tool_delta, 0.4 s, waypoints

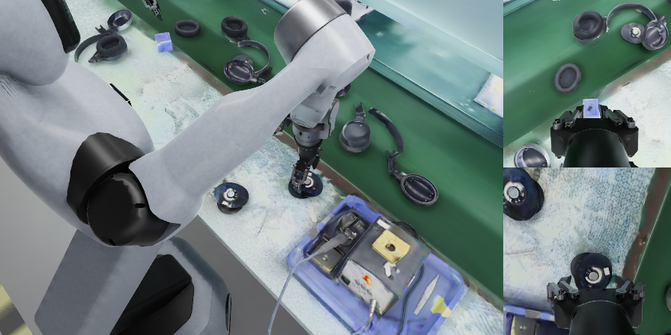R 153 937 561, 9 99 -5, 51 0 86, 89. L -310 834 1146, 25 97 7, 25 0 -97, 30. Camera 971, 0 84 54, 100 0 0

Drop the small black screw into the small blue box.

R494500435500500500501 L500500500500500500501
